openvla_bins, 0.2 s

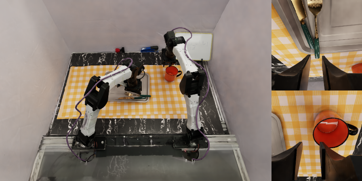R 218 -183 1039, 2 17 99, 100 1 -2, 34. L 22 4 1019, 8 50 87, 16 -86 48, 19. Camera 952, -2 -51 -86

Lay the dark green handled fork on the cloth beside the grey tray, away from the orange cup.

128 128 128 128 128 128 96 131 130 130 129 129 128 53
